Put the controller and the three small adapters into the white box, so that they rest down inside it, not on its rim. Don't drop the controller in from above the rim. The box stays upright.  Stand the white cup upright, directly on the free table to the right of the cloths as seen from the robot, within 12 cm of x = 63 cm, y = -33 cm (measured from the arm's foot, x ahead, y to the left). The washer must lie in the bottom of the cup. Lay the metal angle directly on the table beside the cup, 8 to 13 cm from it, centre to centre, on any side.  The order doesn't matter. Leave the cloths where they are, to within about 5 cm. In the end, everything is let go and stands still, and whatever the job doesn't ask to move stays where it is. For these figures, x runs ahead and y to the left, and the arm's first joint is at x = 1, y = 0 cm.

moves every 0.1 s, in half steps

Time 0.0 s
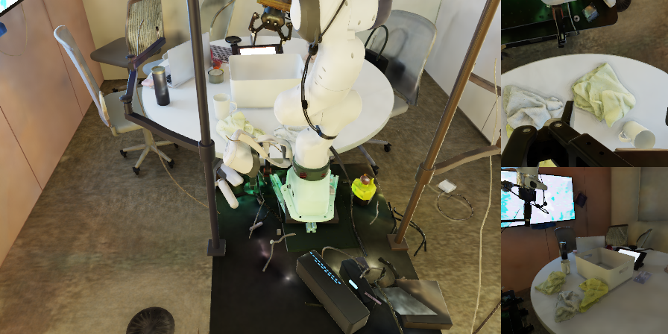C540 R512634570478596484404481520087e547564462

R496510497498498500468
R491518495498496498468
R479542489495490495471
R466562483495486493480
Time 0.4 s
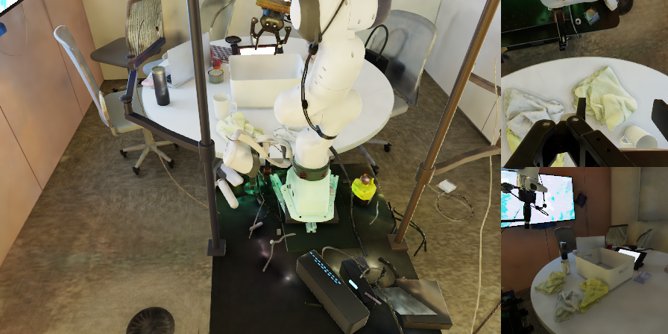C540 R511637568479596481403483519062e546564463

R451596477491478491489
R441622472487472490500
R434648463484466488500
R433664459480464487500
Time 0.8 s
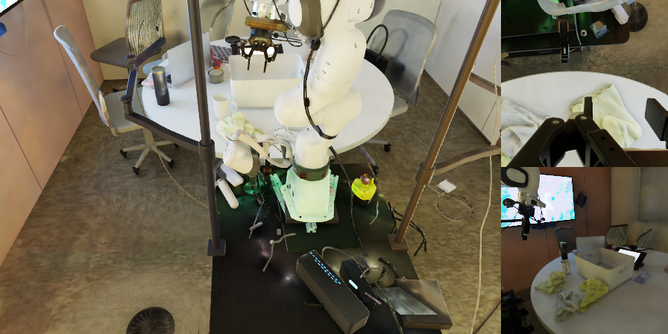C540 R502654563488595472401489508055e545563470

R434672453476462487500
R436674451472462486500
R442672450470464486500
R446672452467466487500
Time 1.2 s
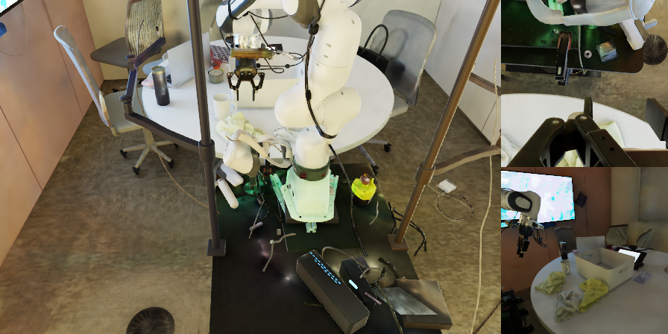C540 R494676555499592460400496494055e541561484

R452670451465468487500
R456668450463470487500
R460660450461472489500
R462652452461476489500
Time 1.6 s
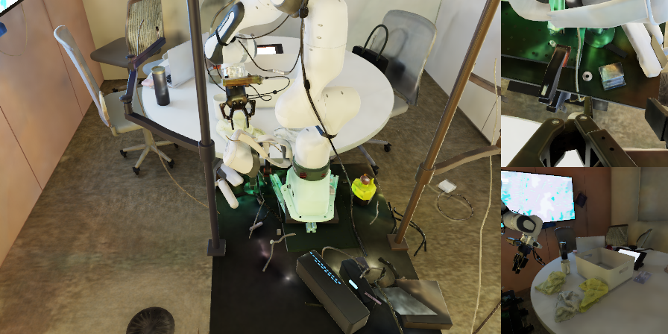C540 R489703543513581443403500477055e533565511

R467636459463482489500
R471624464465486489500
R477600475473492490500
R480582481477494491500
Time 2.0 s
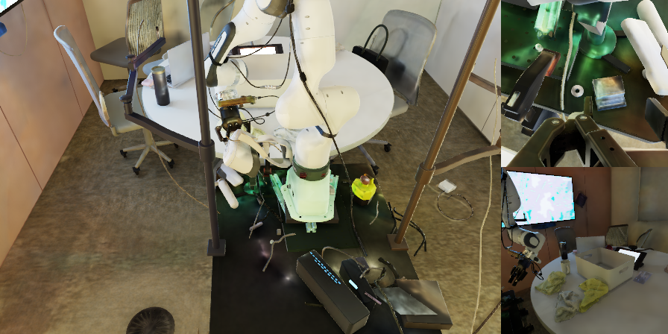C540 R486720535521569431405498470055e526577532

R487558492485496492500
R492540499491496493500
R495520507497498494500
R498508512499498494500
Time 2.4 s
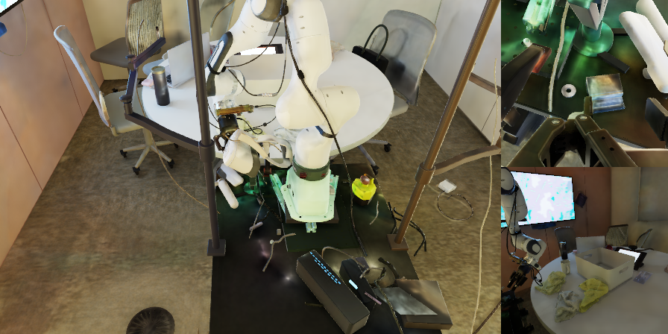C540 R485727532522564427405497469055e524584540

R500500514501498494500
R502496512503498492500
R505496511503498492500
R505496511503498492500
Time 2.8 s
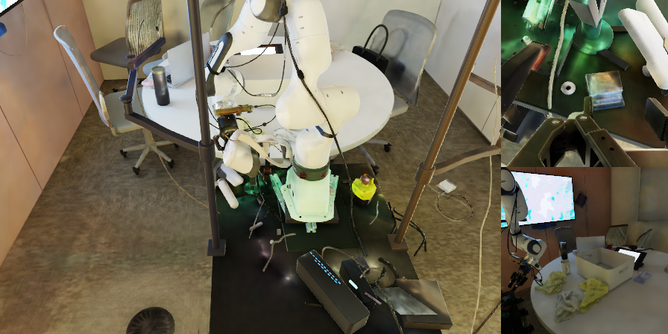C540 R484727533523564427405498469055e523584541

R503496508
R501496506
R502498502
hold
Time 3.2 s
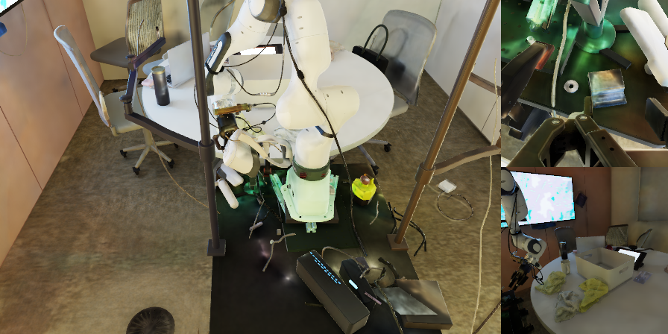C540 R484727534524564427405500468055e522584540

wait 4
R505504493
R508508487500498502500
R516518470500494502500
R522528455502492502500
R521536450503492505500
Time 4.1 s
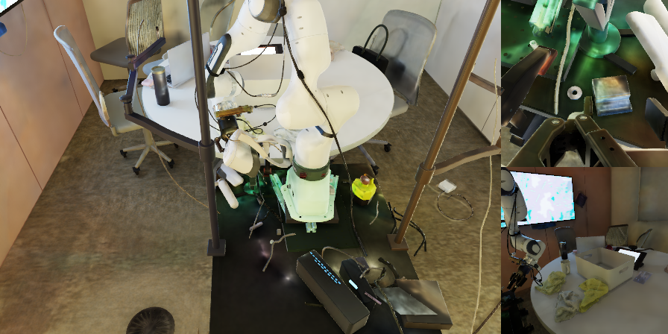C540 R486727532526564427406501467055e522584540

R519538452503492505500
R516536460503494505500
R513532467503496506500
R507530475503498506500
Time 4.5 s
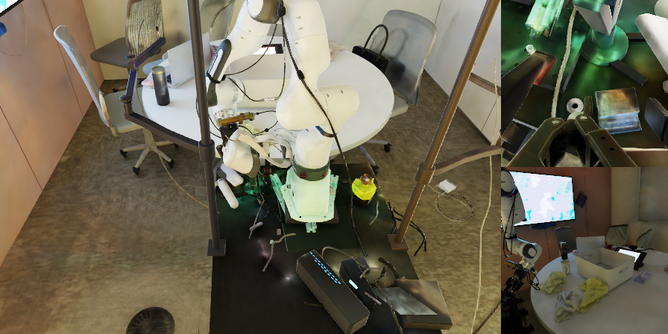C540 R489732525529564429407502464055e521585540

R507526481503498506500
R502520486501498506500
R499514490501498506500
R499512494501498506500
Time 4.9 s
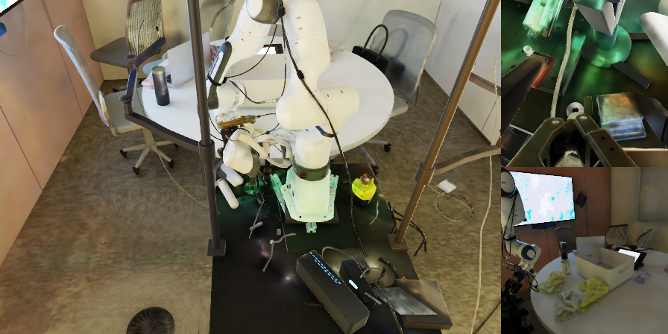C540 R490734523529564429407502464055e520585540

R497510495501498506500
R497510495501498506500
R497510495501498506500
R499510496501498506460
R499506494501498504460
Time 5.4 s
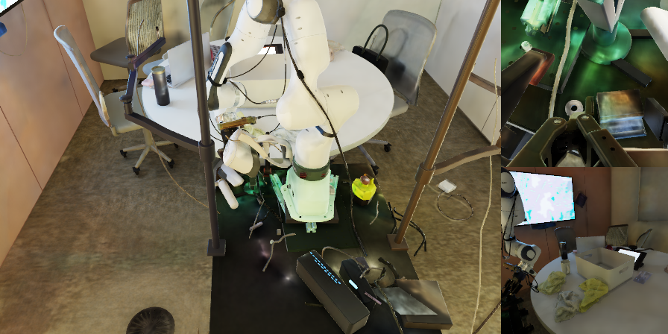C540 R490735523528565429407501464049e520585540

R499502494500498502460
R499500496500500502460
R500500498500500502460
R500500500500500502460
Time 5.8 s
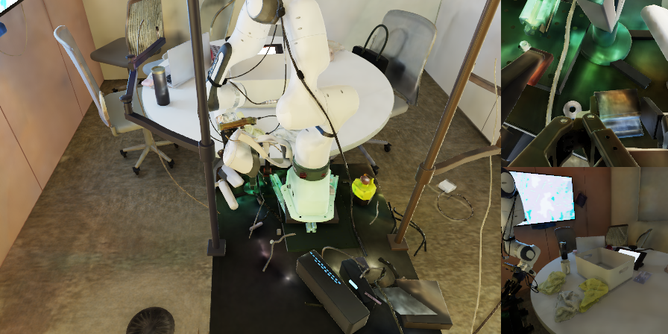C540 R490735523528565430407500463045e520585540

hold
R499490504
R499480510
R497456524
R497432538
R499406566
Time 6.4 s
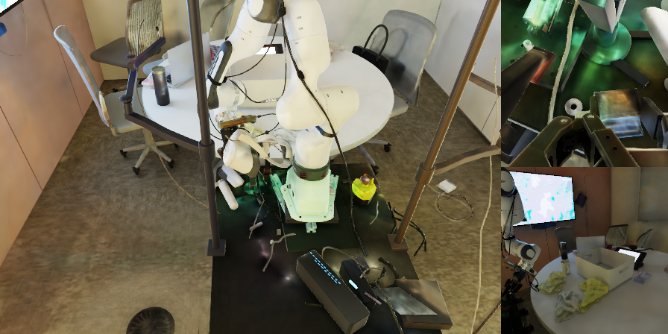C540 R489732525528566430407499463045e521584539

R502386591
R518380616
R539380630
R576394636
